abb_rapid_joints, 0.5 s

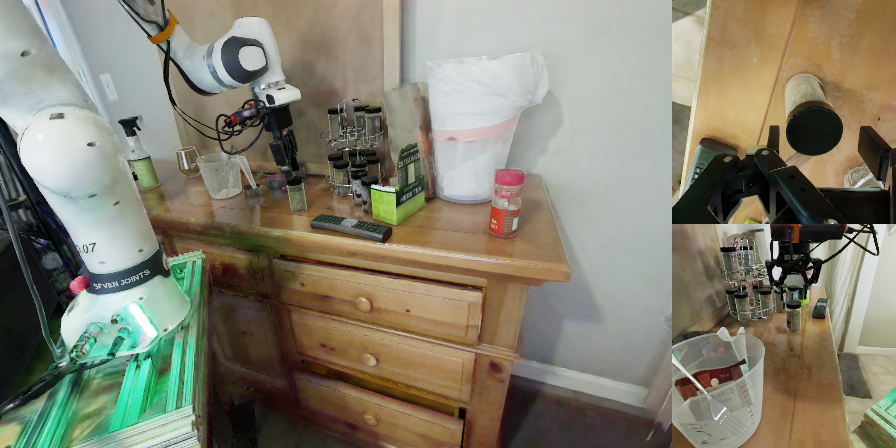R joints 16 -14 20 -152 -3 142 65, 355 234 109, 11 -5 -99, 44 90 1, 60. Camera 214 -590 360, 25 86 -45, 94 -33 -10
MoveAbsJ [16.5,-13.7,19.8,-152.2,-2.7,141.9,64.6], vmax, fine, tool0;
g_MoveTo 59.8;

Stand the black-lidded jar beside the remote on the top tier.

MoveAbsJ [14.9,-10.3,21.0,-153.1,-6.3,146.0,67.4], vmax, fine, tool0;
g_MoveTo 59.3;
